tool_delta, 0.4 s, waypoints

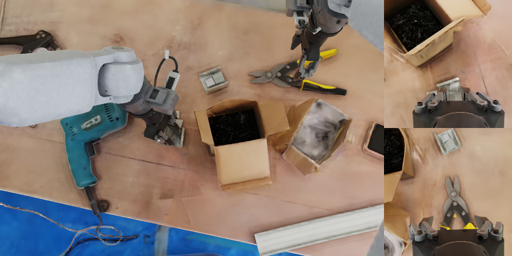R 241 911 472, -12 99 0, 1 0 100, 82. L -41 978 306, 32 94 -14, -40 0 -92, 26. Camera 992, 0 95 32, 100 0 0

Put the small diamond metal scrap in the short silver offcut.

R500500500500500500501 L503501499500511498495
